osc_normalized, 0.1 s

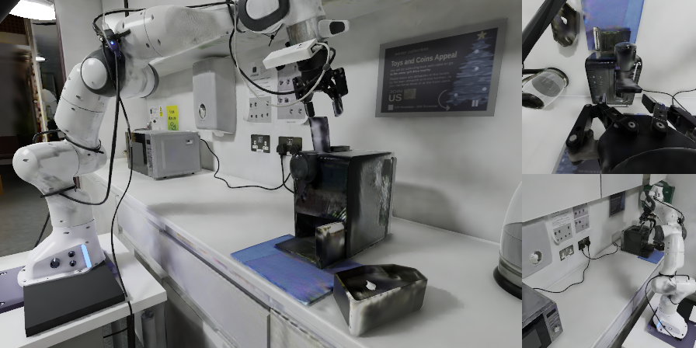R 488 -572 335, 33 -3 -94, 1 100 -3, 79. Camera -94 -1029 327, 63 76 -19, 77 -64 0

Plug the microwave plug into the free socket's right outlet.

[0.091, 0.096, 0.075, -0.054, -0.080, -0.059, -0.80]
